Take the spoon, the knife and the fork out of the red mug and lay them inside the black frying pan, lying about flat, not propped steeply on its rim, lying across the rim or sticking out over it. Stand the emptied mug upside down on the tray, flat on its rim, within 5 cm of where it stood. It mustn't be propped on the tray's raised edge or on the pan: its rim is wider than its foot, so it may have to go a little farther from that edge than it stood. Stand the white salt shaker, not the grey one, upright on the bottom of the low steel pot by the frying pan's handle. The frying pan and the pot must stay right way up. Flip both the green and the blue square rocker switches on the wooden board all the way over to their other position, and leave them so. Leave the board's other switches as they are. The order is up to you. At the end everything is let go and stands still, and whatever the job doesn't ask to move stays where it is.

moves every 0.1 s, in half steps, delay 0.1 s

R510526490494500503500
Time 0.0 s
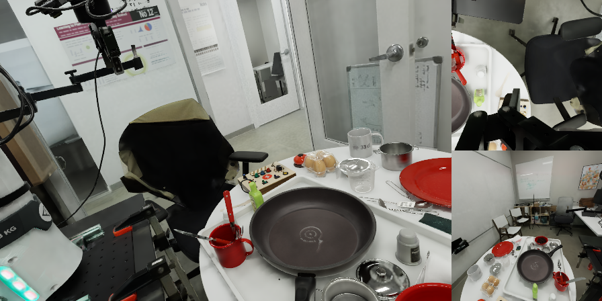C521 R429499414484596523448472581088e362418308

R516554480492500506500
R526578469487500507500
R529564475490500505500
R536566473490500505492
R539568471489500506492
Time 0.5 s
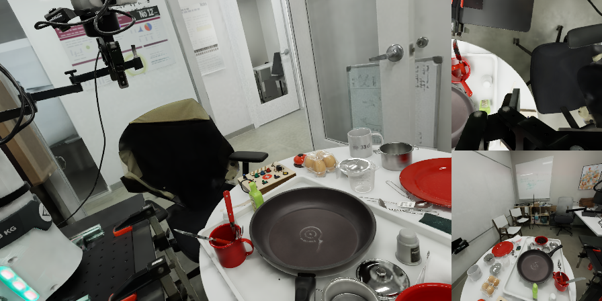C521 R429508410480596519450474583087e365415311

R541578465486498506494
R537560472490498505500
R537564472490498505500
R539570471489498506500
R541580465486498506500
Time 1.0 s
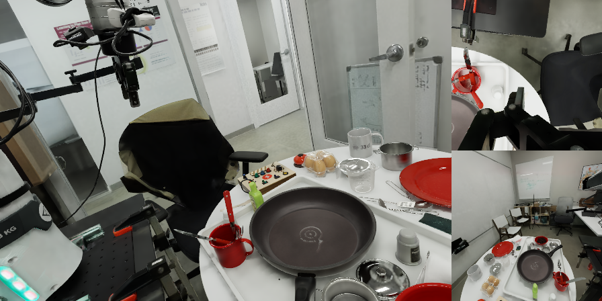C521 R433520406475596512452477585079e372412318

R535562472490498505500
R536566471489498506492
R537570469489498506492
R541580465486498506495
R535562472490498505500
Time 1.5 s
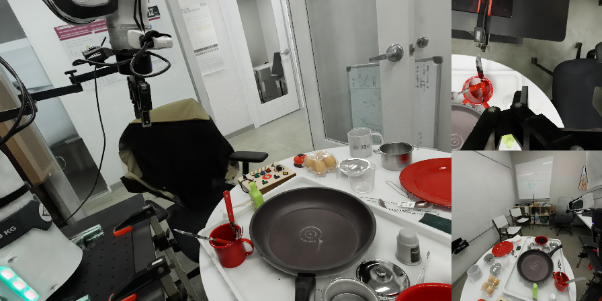C521 R438533401471596505453481586071e381409326

R535566472489498506500
R539570471489498506500
R543578469487498507500
R538560478490498507500
R540564478490498507492
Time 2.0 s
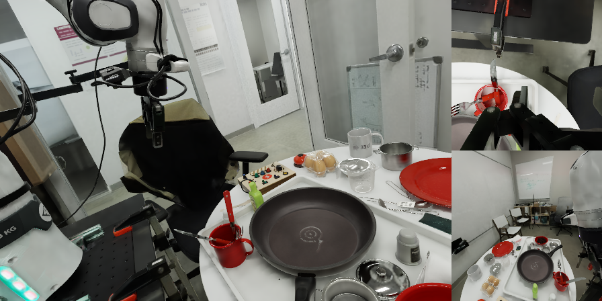C521 R441546395467595499455486588072e393408334

R543570477489496509492
R547580473487496507494
R540562480490498507500
R539568479490498507500
R542572476489498509500
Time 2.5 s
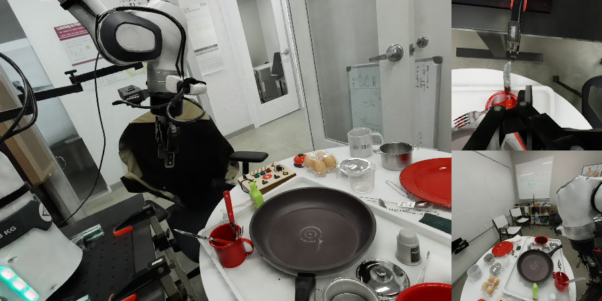C521 R445558390463593492455490589064e408410343

R546582472487498507500
R539564479490500507500
R539568479490500507492
R542574476487500507492
R543578475487500507495
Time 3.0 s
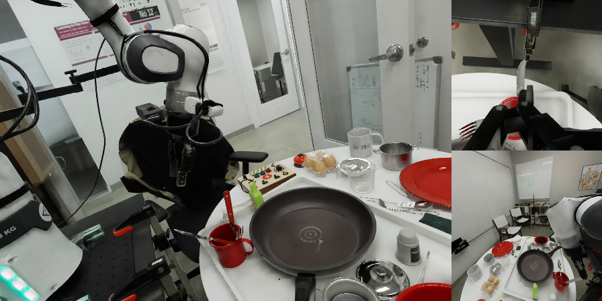C521 R449570385458590486455493589059e422415350

R539566479489502506500
R536562482490502505500
R535554483490502505500
R533546485490502502500
R531540488490502502500
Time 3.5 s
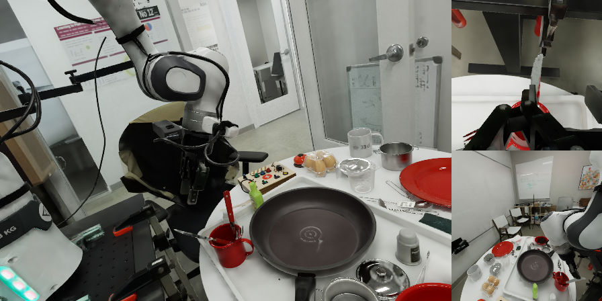C521 R453581381454587481455496589056e433422356

R528534488492502500500
R525528491494500500500
R524522489494500500500
R522520491
R522520491494502500500
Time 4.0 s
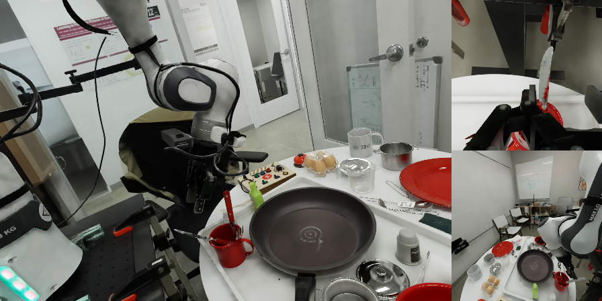C521 R455587380452585479456498590056e439427359

R522520491
R520514491
R518510492
R517504494
R517502494
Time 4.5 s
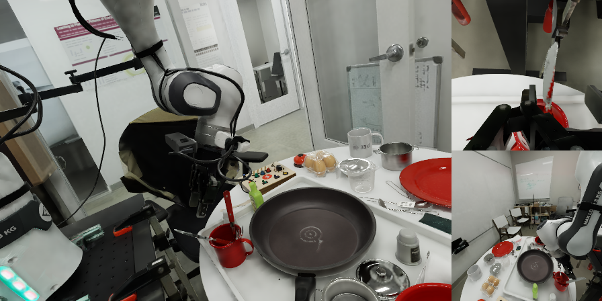C521 R455589379451585478456498590056e441429360

R515500495
R515500495
R513500495
R508502497
R503502497
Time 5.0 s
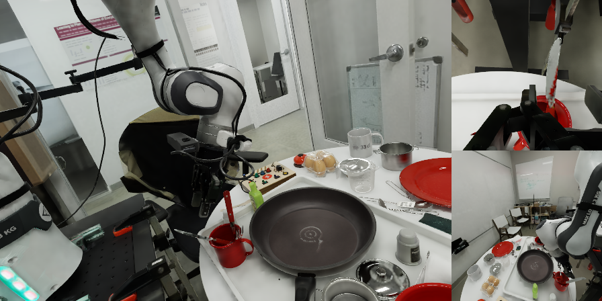C521 R457590378452585477456499590056e442430360

hold
hold
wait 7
R487520499499496501500
R476544497499494501500
R464566491
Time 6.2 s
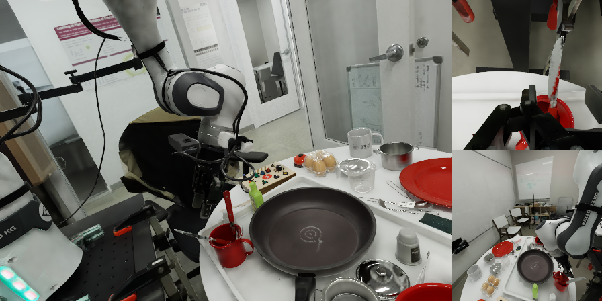C521 R457591378452585477456500590056e443431360

R460582487
R463580487
R466570484
R477550489
R484532493
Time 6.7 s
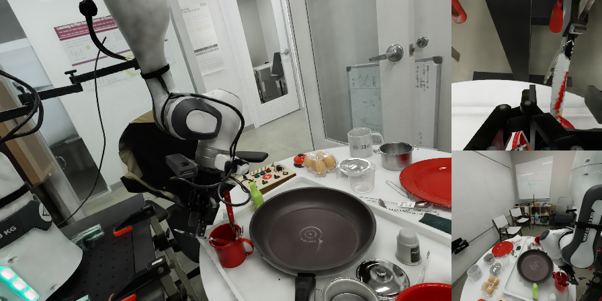C521 R451602376451583475454500589056e448438364

R493518496503498494500
R497508500503498494500
R499504499503498494460
R499502499503498494460
R499502499501498496460
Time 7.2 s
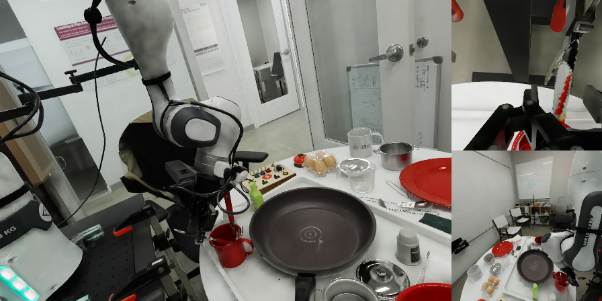C521 R449605375451584475454500589048e449440365

R497502497501498496460
R497502497501500496467
R497500497500500497477
R498498496500500497483
R500498497500500500483
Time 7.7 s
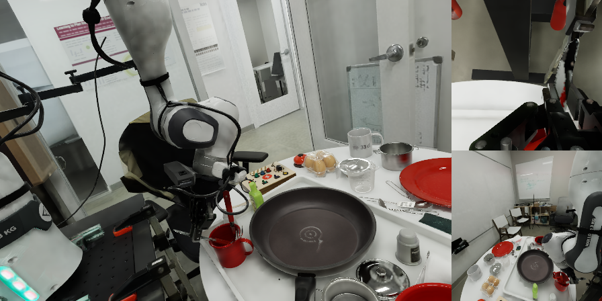C521 R449606375452585476454500589017e449440366

R500498497500500500483
R500498497
hold
hold
hold
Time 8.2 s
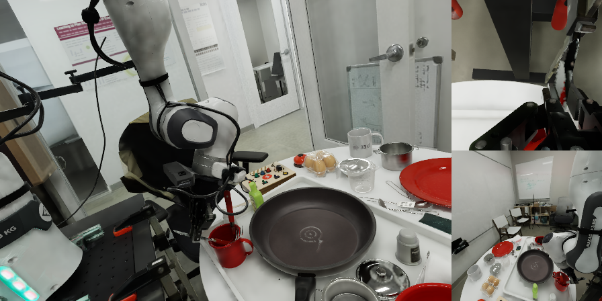C521 R449606375453585475454500589017e449440366

R498448493496500507490
R495400487492500514490
R495354482489500520490
R498326482491500522490
R507320481492500520490
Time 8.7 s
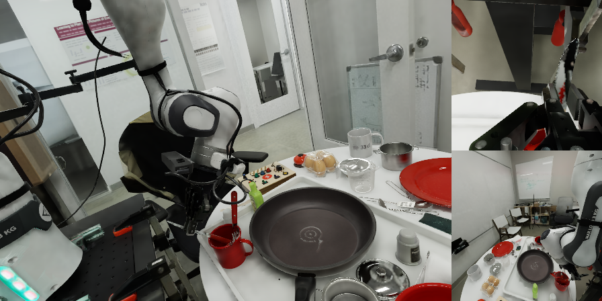C521 R448595373447580472454501589017e445434363

R509328481493498519490
R518372484506492500490
R525416488519486482490
R531448488527480471490
R535464486530478465490
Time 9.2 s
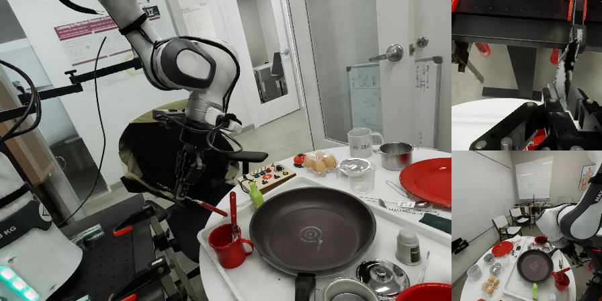C521 R452571372447580471451500587017e430420353

R539470487531476461490
R544472489533476459490
R546476489533476457490
R549478489533476457490
R551484487531476458490
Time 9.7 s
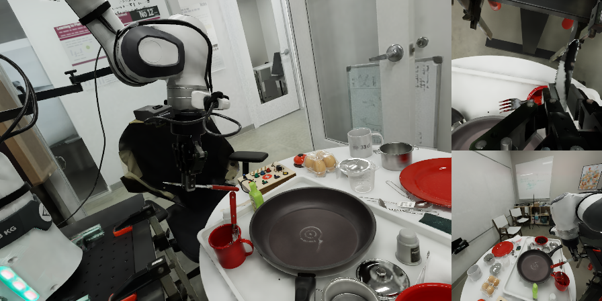C521 R460568372473595482440498580017e418412345

R552490488531476458490
R563508488527470468490
R575524488521464478490
R575530491514468485490
R580550493511470491490
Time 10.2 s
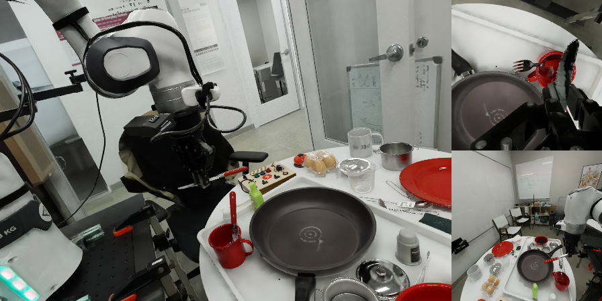C521 R469569371497600497427499568017e414411341

R582566497510470495490
R589580501508468497490
R577574506506474500490
R577578509506476500490
R580582512508474500490
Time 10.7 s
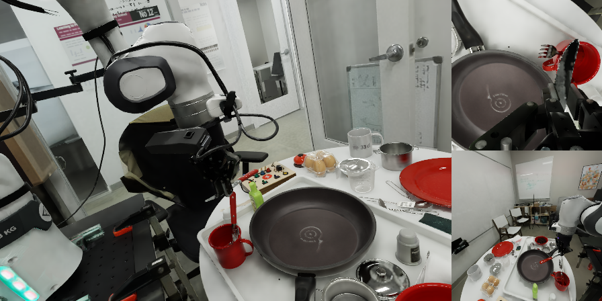C521 R480577369501600502416500555017e427416344

R587586513510470498490
R575574510508476500490
R577578509510476498490
R580580512510472498490
R587586513511470497490
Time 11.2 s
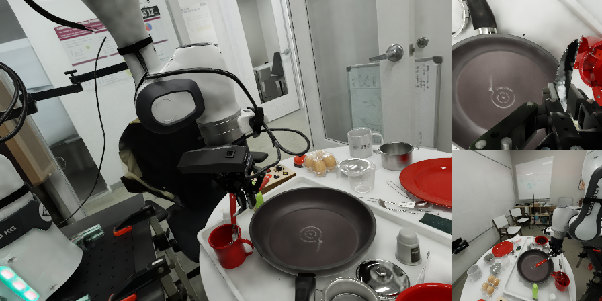C521 R490588369502600505409499541017e443426345

R575574510510474498490
R575580510510474498490
R577584512511472497490
R583590514513470495490
R571578515511476497490
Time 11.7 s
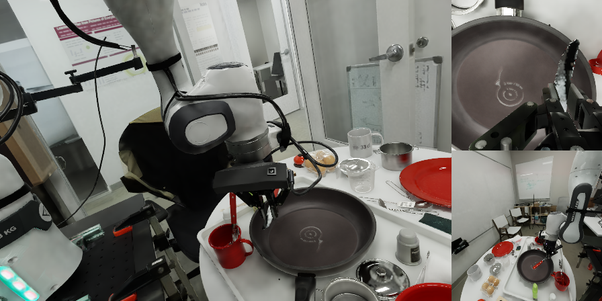C521 R501599369502600509403499526017e455437341

R570584513511480497490
R570588513511484497490
R571594515511486497490
R563584512510490498490
R557580512510492498490
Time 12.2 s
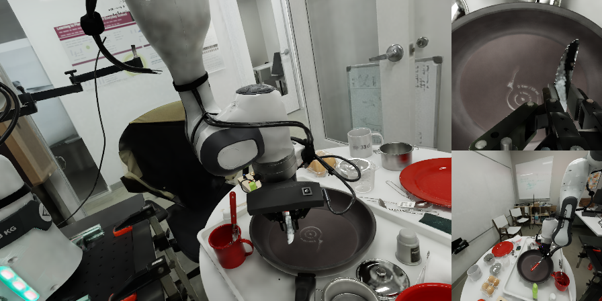C521 R510611369502599513401499516017e465449338

R551572513510492498490
R546564513507494498490
R541558511507494498490
R537550510507494498490
R533544509507494498490
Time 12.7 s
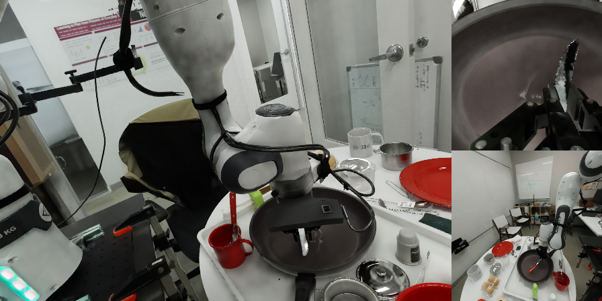C521 R515621370502599515401500513017e470460336

R529538508506496500490
R527536506506496500490
R526534508507496501490
R524534506507496501490
R521530506507496501490
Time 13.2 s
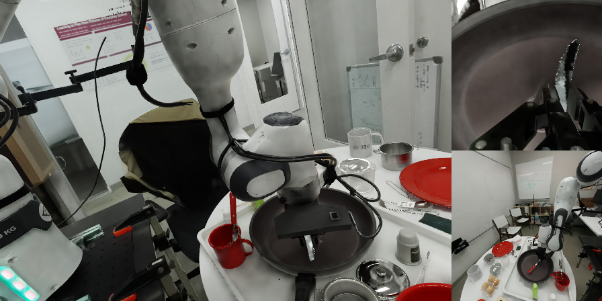C521 R518625370502599515401501512017e471464336

R517526505506496503490
R513520507504496501490
R513516507
R510514507
R510514507
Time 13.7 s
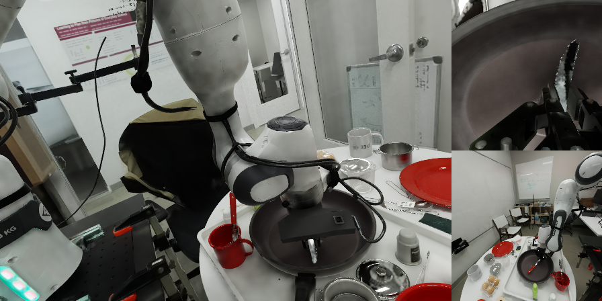C521 R519627370503599516401501511017e472467335

R509514505
R506512503
R504508501
hold
hold
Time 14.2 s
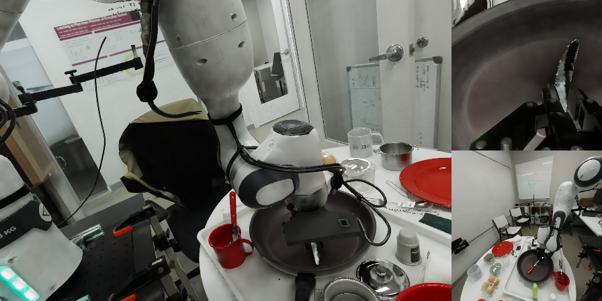C521 R521629370502598518401500510017e473469333

R499496501
R497496500
R499496499
R497496497
R497496497
R497496497
R497496497
R497496497
R497496497500502500525
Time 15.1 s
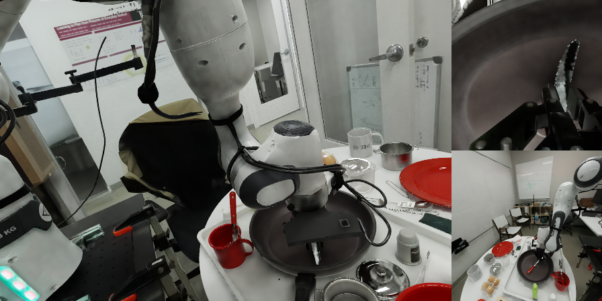C521 R521629371502598518400500510016e473470333

R497496497500502500525
R497496497500502500525
R497496497500500500516
R497496497500502500506
R497496497
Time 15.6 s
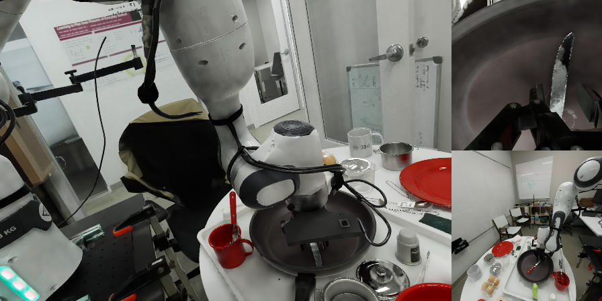C521 R521629371502598518400500510042e473469333

R499496499
hold
hold
hold
hold
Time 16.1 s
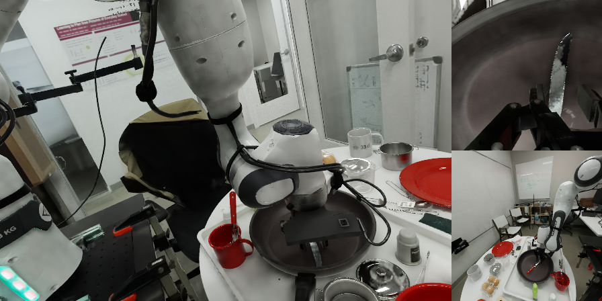C521 R521629371502598518401500510042e472468333

hold
R496460502496494499500
R492420500490488496500
R470394500480476495500
R449380499471466492500
R429380499466462493504
R419382501466460493500
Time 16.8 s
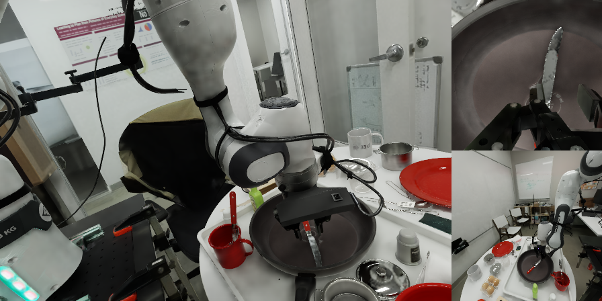C521 R518616370504599511400504500042e467456339

R416388498466460493506
R419392495466462493500
R422404493466462493500
R423414494466462493500
R419430498469464492500
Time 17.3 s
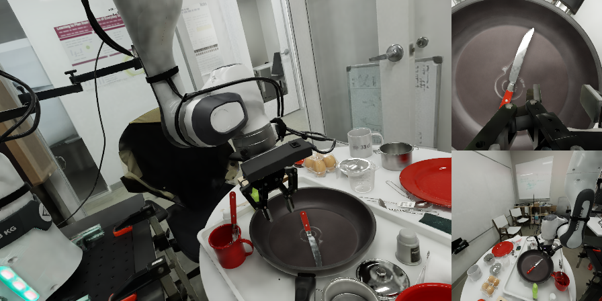C521 R504598370509599491404506474048e450437358

R414442501471466492500
R421454502476472494500
R419468501477472492500
R428478501477472492500
R438486502480474492500
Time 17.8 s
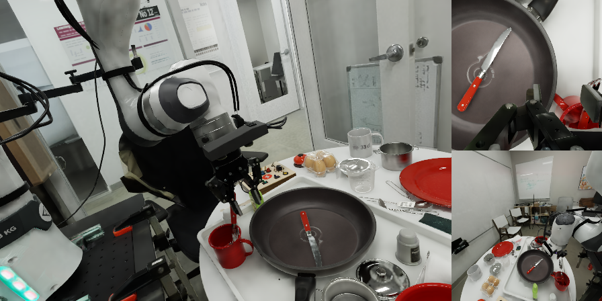C521 R487590370516596477411504455048e431429372

R451490506484476493500
R466494507487480493500
R480496506490482493500
R490498505491484492500
R497500506493486493500
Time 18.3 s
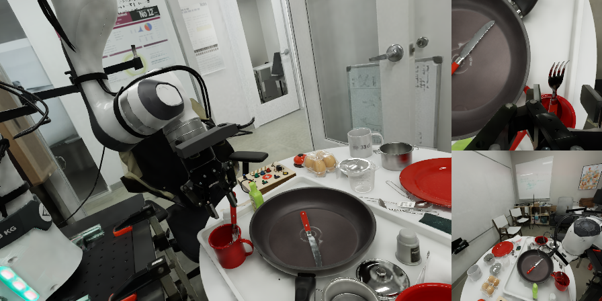C521 R475588370520593470417500444048e418428379

R500502508494488495500
R505502510494488495500
R506500511496488493500
R506500511496488493500
R509500511496490493500
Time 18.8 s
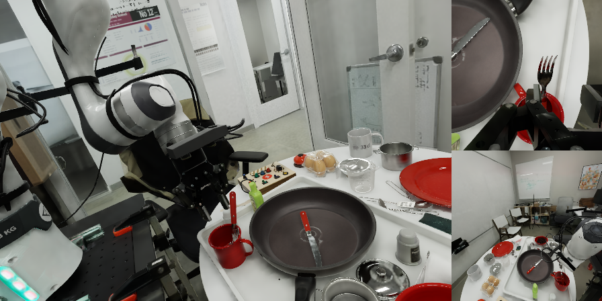C521 R470588369523592467420499440048e413428382

R514502511497492494500
R520502511500494494500
R524500512500494494500
R524500512500494494500
R523500513500494494500
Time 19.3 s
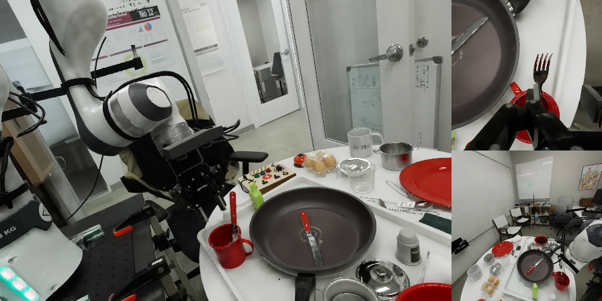C521 R469588369524591466421498439048e410429384

R522500512501496496500
R520502511
R514502508
R510502504
hold
